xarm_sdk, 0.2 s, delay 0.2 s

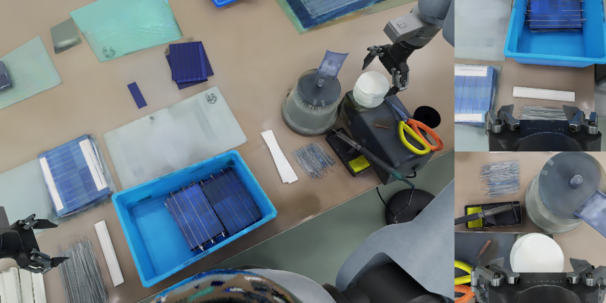R 424 -607 173, 1 9 -100, 100 1 1, 103. L 334 281 187, 4 -31 -95, -99 -12 -1, 80. Camera 91 -20 944, 36 -16 -92, -39 -92 0
right.set_servo_cartesian([424.2, -606.9, 172.6, 179.4, -5.4, 90.3])
right.set_gripper_position(845)
left.set_servo_cartesian([334.5, 281.2, 186.6, -179.6, -18.0, -83.2])
left.set_gripper_position(656)

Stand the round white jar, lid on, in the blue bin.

right.set_servo_cartesian([422.3, -607.7, 139.1, 179.7, -5.5, 90.2])
right.set_gripper_position(825)
left.set_servo_cartesian([334.5, 281.1, 186.6, -179.6, -18.0, -83.2])
left.set_gripper_position(659)
